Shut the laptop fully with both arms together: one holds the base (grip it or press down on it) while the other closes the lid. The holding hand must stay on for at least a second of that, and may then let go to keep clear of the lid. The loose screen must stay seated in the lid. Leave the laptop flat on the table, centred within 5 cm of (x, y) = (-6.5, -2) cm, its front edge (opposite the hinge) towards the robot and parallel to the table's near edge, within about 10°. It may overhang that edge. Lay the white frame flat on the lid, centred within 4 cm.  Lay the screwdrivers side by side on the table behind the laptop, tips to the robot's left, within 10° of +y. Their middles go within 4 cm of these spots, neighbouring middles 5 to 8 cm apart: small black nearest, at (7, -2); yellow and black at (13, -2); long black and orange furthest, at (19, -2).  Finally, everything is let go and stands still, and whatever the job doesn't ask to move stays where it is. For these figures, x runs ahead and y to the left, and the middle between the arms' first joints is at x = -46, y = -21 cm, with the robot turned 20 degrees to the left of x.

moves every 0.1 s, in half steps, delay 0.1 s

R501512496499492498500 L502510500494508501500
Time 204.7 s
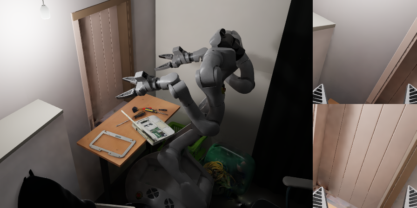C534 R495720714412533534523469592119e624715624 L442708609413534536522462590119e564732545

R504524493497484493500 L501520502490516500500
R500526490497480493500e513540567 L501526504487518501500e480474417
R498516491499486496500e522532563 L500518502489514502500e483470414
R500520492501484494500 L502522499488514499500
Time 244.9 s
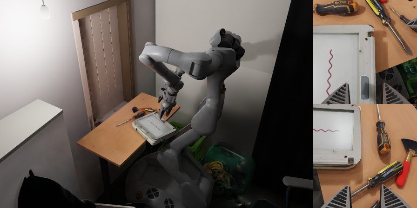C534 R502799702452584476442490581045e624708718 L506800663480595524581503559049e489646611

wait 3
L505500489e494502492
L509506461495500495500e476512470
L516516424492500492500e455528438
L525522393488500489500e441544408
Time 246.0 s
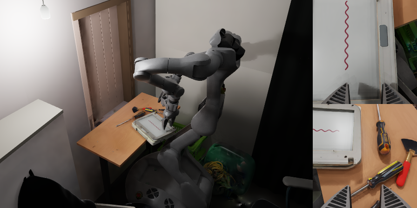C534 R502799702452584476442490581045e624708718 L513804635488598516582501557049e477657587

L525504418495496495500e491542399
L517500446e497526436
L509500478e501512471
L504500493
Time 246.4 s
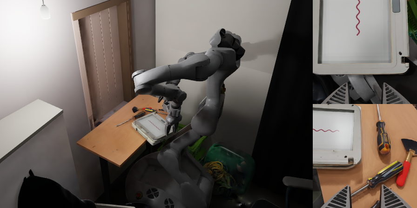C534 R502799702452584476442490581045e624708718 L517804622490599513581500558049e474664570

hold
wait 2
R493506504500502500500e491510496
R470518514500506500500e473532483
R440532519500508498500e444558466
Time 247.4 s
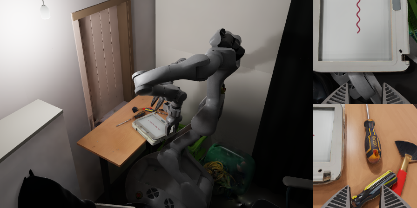C534 R485810702454586478445491583045e606722707 L517804621490599513581500558049e474664569

R341470418501490502500e345522441
R368458424503488503500e372506452
R411462450503492503500e415498468
R456478477e462496487
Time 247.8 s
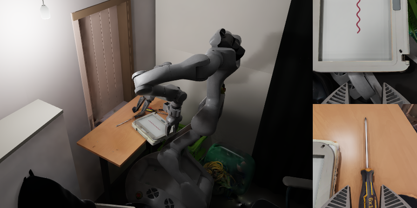C534 R460807687455586477439490579045e581728697 L517804621490599513581500558049e474664569

R486492497
hold
hold
hold
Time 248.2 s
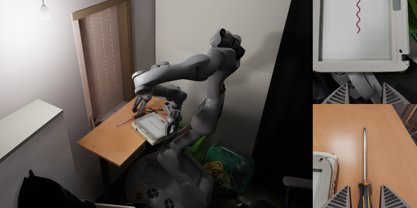C534 R456805686455586477439489578045e577727696 L517804621490599513581500558049e474664569

R503504507
R505508514500502500500
R504514509
R503522505
R502526500
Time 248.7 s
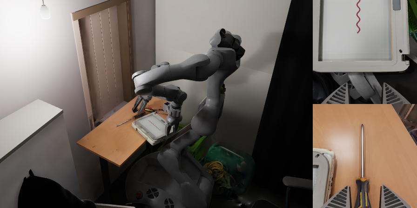C534 R457807688455586477439489579045e578727696 L517804621490599513581500558049e474664569

R500526498
R499526496
R501526496
R501524496
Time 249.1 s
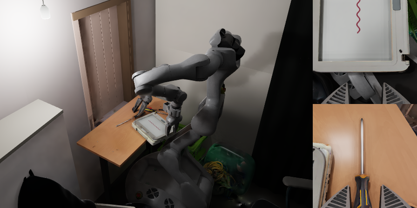C534 R457812688455586478440489579045e578728694 L517804621490599513581500558049e474664569

R501524496
R501520494
R501514494
R501508496500500500460
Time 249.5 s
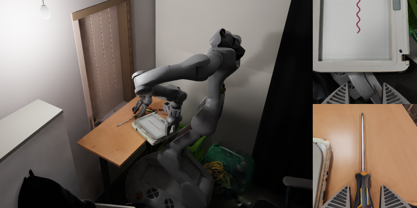C534 R457815688455586478440489579045e577728693 L517804621490599513581500558049e474664569

R499504496500500500460
R499502496500500500473
R500502498500500500476
R500502498500500500476
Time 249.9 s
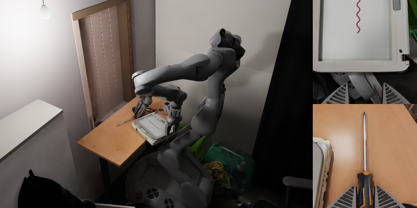C534 R457816688455586478440489579025e577728693 L517804621490599513581500558049e474664569

R500502498500500500476
R500490498
R500480498
R500472500
R500470500
R500468502
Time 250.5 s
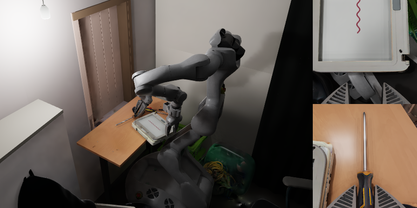C534 R457813687455586477440489579025e578728694 L517804621490599513581500558049e474664569

R497466503
R496466507
R496466507
R496466507
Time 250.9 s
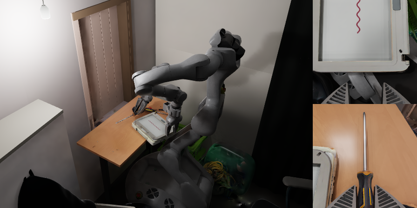C534 R458808686455586477440490579025e578728695 L517804621490599513581500558049e474664569

R495466505
R495476505
R497486505
R497494505
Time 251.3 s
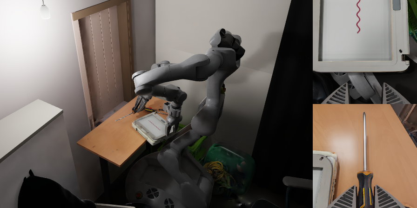C534 R458803687455586477440490579025e578727697 L517804621490599513581500558049e474664569

R497494505
R497494505
R497494505
R497496503
hold
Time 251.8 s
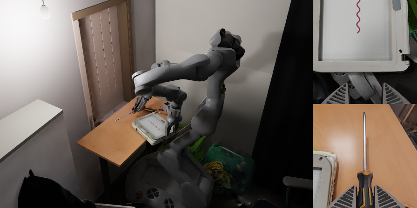C534 R457803687455586477440489579025e578727697 L517804621490599513581500558049e474664569

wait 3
R494502501e496498501
R475510500501494502490e479494501
R451520499503488503490e458486503
R428520502505486505490e437476504
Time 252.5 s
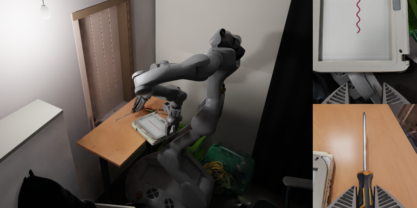C534 R455804688455586477438488577025e575726697 L517804621490599513581500558049e474664569

R413512513506486510490e426468507
R408504526508486510490e424462507
R411496537508486510490e422458507
R417484540508490510490e431458506
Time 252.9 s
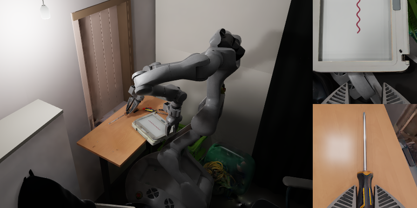C534 R440809690454586476430482570025e562720698 L517804621490599513581500558049e474664569

R433480540508494510490e448464504
R454482528504496507490e467476502
R479492510e484488500
R492498498
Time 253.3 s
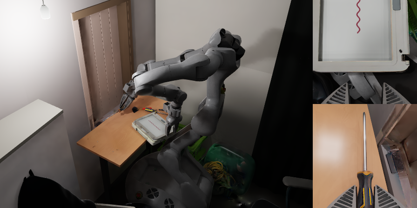C534 R430806697451584478428476566025e553715699 L517804621490599513581500558049e474664569

R497500495
R497500495
R499500496
R499502496
hold
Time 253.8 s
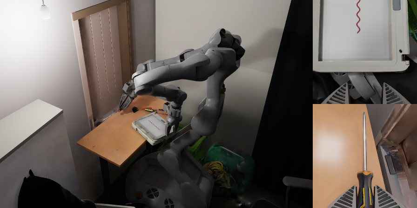C534 R429806697451584478428476566025e553714699 L517804621490599513581500558049e474664569

hold
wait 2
R500510500
R500520500
R500524500
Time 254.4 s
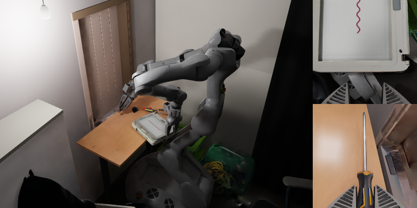C534 R429807697451584478428476566025e552714698 L517804621490599513581500558049e474664569

R498524500
R498514500
R498510500
R498512500
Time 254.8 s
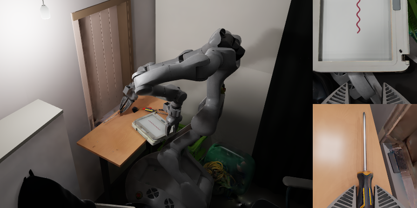C534 R429811697451584478428476566025e551714696 L517804621490599513581500558049e474664569

R500514500
R498508500
R498506501
R498506501
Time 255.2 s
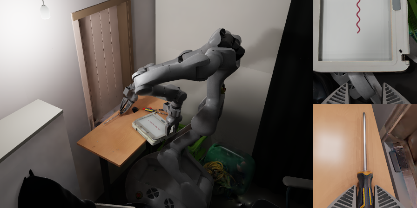C534 R429814697451584477428476566025e550714695 L517804621490599513581500558049e474664569

R498508500
R498508500
R498508500
R498504500
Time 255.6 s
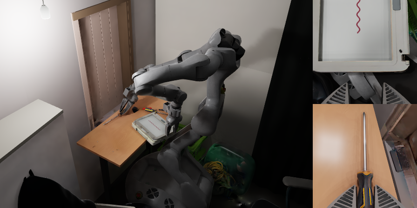C534 R429816697451584477428476566025e549714694 L517804621490599513581500558049e474664569

hold
hold
hold
R501500502500500500515
R501500502500500500515
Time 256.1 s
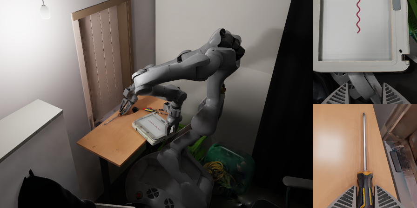C534 R429816696451584477428476566025e548713693 L517804621490599513581500558049e474664569

R502500500500500500515
hold
hold
hold
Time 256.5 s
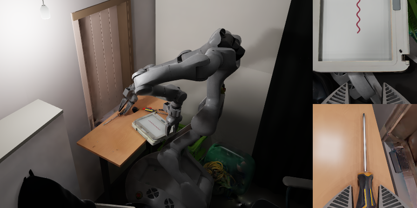C534 R429815696451584477428475565038e548713694 L517804621490599513581500558049e474664569

hold
R500490500
R500478500
R500472500
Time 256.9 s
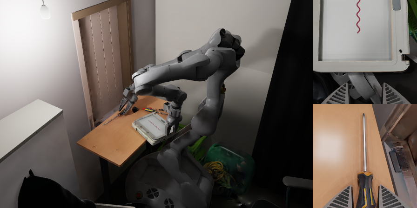C534 R429814696451584478429475565038e549714694 L517804621490599513581500558049e474664569

R502472500
R502472500
R502472500
R502472500
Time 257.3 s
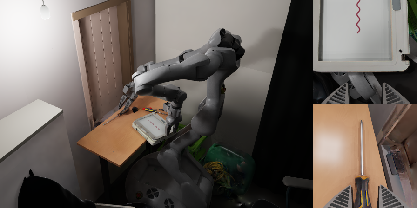C534 R429809696450584478429475565038e552714697 L517804621490599513581500558049e474664569

R502472500
R502484500
R502494500
hold
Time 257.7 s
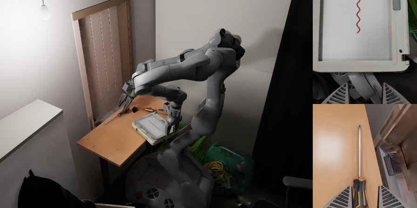C534 R429805697450584478429475565038e553714700 L517804621490599513581500558049e474664569

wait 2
R498496491500496500500e498498501
R493488470503486503500e493494503
R487476442507470504500e486486507
R486464419511456505500e478476513
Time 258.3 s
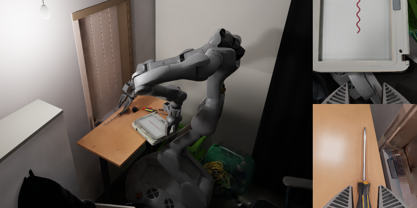C534 R429804692452584476424474560038e552713700 L517804621490599513581500558049e474664569

R492458412515446506500e473468518
R510462412519438505500e472462524
R531472419522434501500e473456529
R555484441523432497500e472450531
